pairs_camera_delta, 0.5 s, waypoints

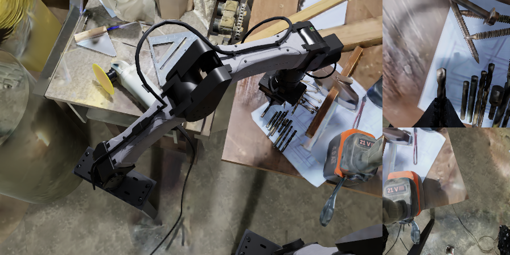R 480 57 515, 19 -4 98, 89 44 -15, 94. L 221 -72 840, -3 37 93, 80 57 -20, 6. Camera 801, 0 -37 -93

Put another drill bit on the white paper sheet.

R: position x=+0 y=+0 z=+0 | L: position x=+9 y=+6 z=+17 rotation rx=+0.1 ry=+0.8 rz=-1.3 grip=-6
